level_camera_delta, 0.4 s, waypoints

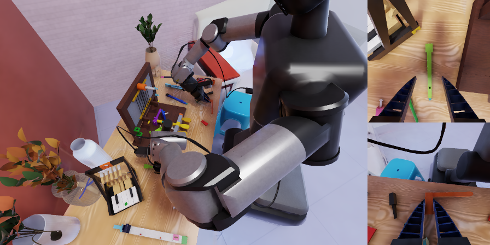R 158 761 695, 71 71 -4, -9 3 -100, 17. L -127 737 250, -25 97 3, 12 0 99, 59. Camera 796, -1 83 56, 100 1 0

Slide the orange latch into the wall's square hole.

R499499498494501501483 L500500500500500500501
